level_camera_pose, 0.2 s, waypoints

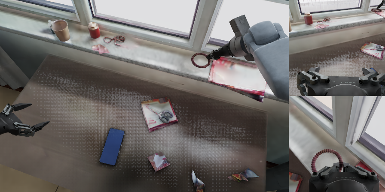R 277 690 578, -24 85 47, 89 0 45, 9. L -369 666 303, 53 59 61, 76 -1 -65, 103. Camera 916, 0 87 49, 100 0 0
R569672395476585547589500545009 L408666326553559561576499435103

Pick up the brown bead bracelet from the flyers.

R569672395476585547589500546000
